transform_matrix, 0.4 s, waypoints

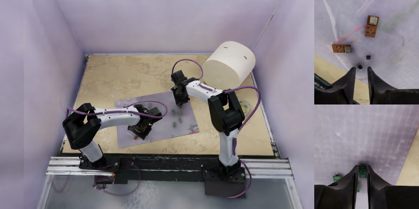R 371 -84 20, 31 12 -94, 34 -94 -1, 13. L 159 101 21, 10 21 -97, 87 -50 -2, 19. Camera -139 -23 915, 48 7 -87, 8 -100 -3
right matrix: 0.886 0.343 0.312 0.371 0.321 -0.939 0.122 -0.084 0.335 -0.008 -0.942 0.020; gripper: 0.013
left matrix: 0.484 0.869 0.104 0.159 0.842 -0.495 0.212 0.101 0.236 -0.015 -0.972 0.021; gripper: 0.019

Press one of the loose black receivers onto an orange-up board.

right matrix: 0.888 0.337 0.312 0.372 0.315 -0.941 0.122 -0.084 0.335 -0.010 -0.942 0.020; gripper: 0.000
left matrix: 0.487 0.868 0.098 0.156 0.839 -0.496 0.222 0.104 0.242 -0.026 -0.970 0.018
